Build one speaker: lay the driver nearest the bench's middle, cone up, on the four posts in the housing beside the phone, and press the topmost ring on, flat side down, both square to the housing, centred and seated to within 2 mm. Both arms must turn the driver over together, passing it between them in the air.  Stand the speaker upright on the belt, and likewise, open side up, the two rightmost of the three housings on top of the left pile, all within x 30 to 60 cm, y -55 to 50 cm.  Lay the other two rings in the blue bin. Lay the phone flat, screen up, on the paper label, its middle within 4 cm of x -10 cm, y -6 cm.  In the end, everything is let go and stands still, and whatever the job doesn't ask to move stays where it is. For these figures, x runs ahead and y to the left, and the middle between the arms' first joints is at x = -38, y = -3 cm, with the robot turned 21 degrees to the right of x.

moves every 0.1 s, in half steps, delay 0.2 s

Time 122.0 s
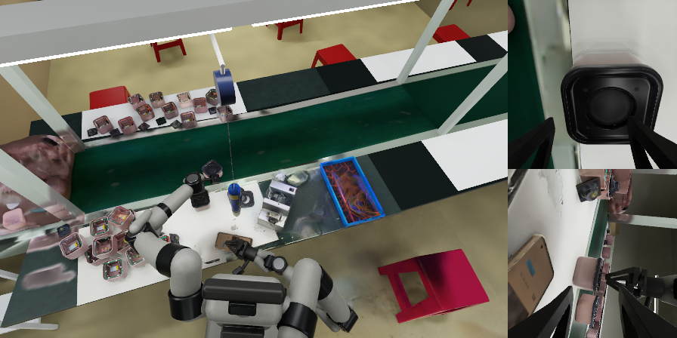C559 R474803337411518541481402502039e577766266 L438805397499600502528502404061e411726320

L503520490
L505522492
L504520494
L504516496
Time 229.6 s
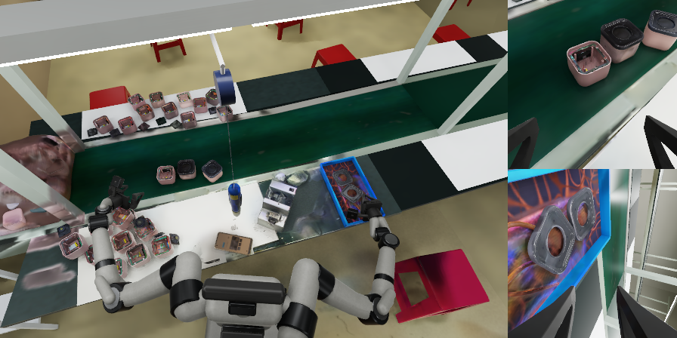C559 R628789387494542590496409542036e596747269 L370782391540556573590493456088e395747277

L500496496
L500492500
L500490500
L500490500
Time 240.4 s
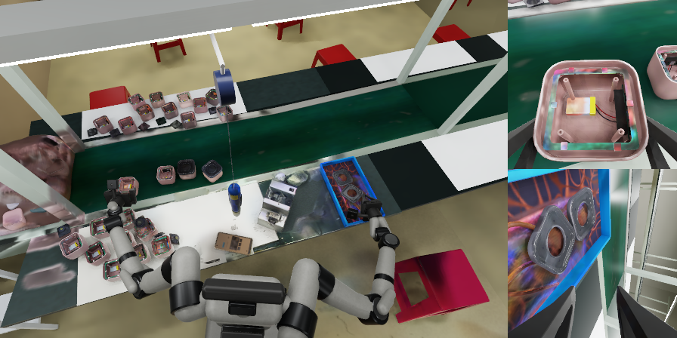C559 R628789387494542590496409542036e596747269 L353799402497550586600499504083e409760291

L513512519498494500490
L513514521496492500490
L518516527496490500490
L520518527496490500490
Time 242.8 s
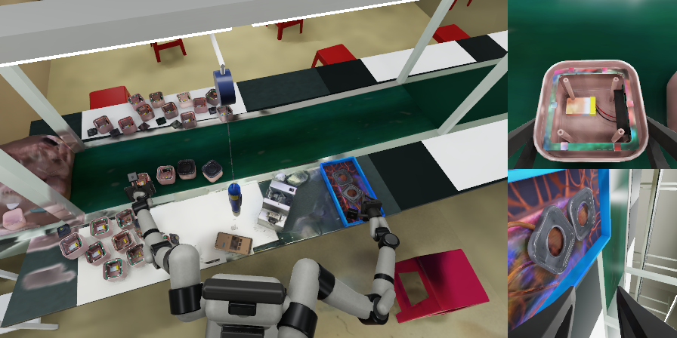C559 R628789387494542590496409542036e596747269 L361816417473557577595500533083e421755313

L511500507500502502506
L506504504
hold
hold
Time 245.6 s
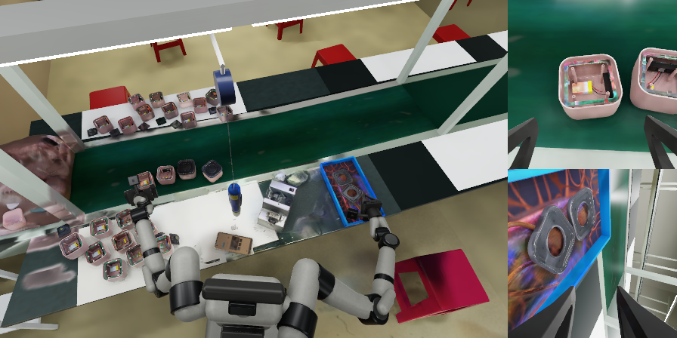C559 R628789387494542590496409542036e596747269 L370801404476556579596500529088e422769292

L494476476
L495486482
L493496488
L493502490
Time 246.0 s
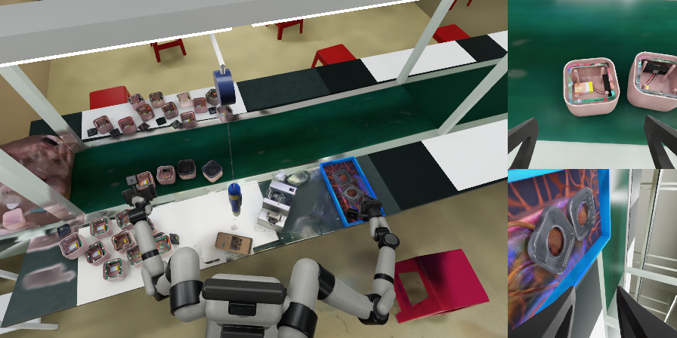C559 R628789387494542590496409542036e596747269 L371795402476556579596500530088e421770289

L493502490
L494500494
L496500498
hold
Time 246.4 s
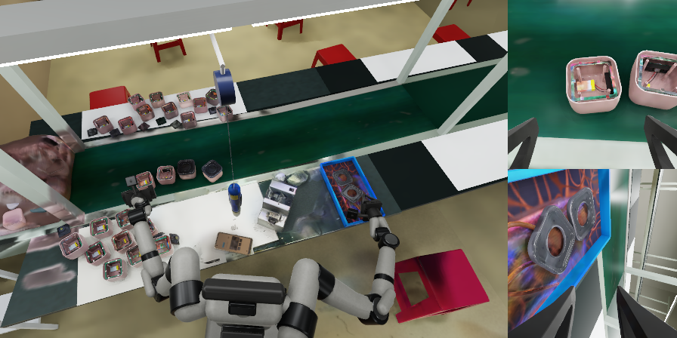C559 R628789387494542590496409542036e596747269 L370796401475557579595500530088e421770289

hold
hold
hold
hold
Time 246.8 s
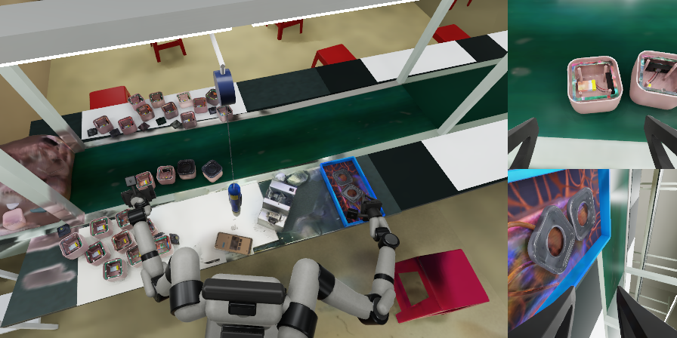C559 R628789387494542590496409542036e596747269 L370796401475557578595500530088e421770289

hold
hold
hold
hold
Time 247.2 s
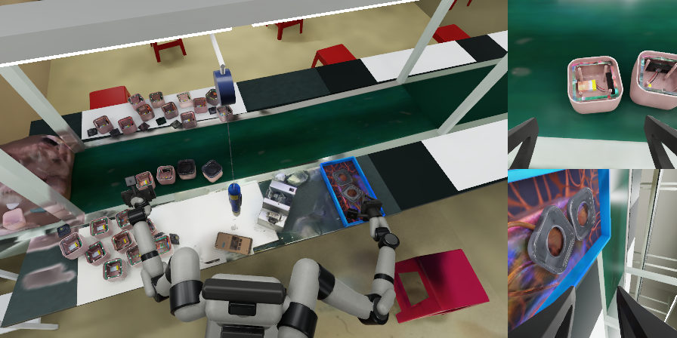C559 R628789387494542590496409542036e596747269 L370796401475557578595500530088e421770289

hold
hold
hold
hold
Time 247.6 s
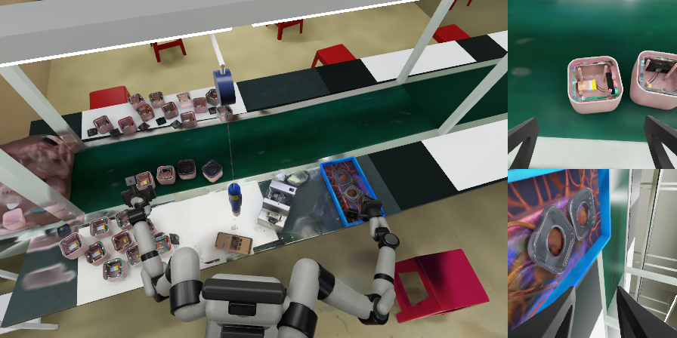C559 R628789387494542590496409542036e596747269 L370796401475557578595500530088e421770289

done
